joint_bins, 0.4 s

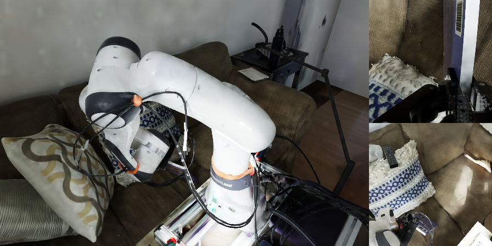R joints 63 55 -35 -148 33 178 -9, 55 364 332, 53 3 -85, -82 -21 -53, 12. Camera -522 -296 1158, 60 56 -57, 69 -73 0

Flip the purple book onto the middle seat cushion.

128 128 128 129 129 127 127 7
